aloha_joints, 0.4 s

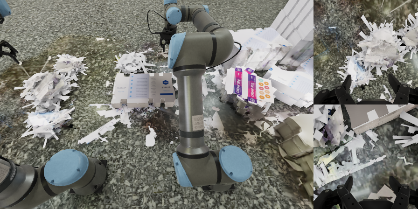R joints 93 -37 45 -88 -93 -156, 775 -130 99, -17 -4 -98, 35 93 -10, 88. L joints 117 -82 88 -94 -90 -33, 419 660 279, -1 0 -100, 87 -50 -1, 88. Camera -117 -14 744, 57 -1 -82, -2 -100 0
[2.051, -1.429, 1.537, -1.644, -1.567, -0.568, 1.00, 1.625, -0.652, 0.783, -1.540, -1.627, -2.722, 1.00]

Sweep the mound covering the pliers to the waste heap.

[2.051, -1.429, 1.537, -1.644, -1.567, -0.568, 1.00, 1.545, -0.785, 1.015, -1.586, -1.635, -3.126, 1.00]
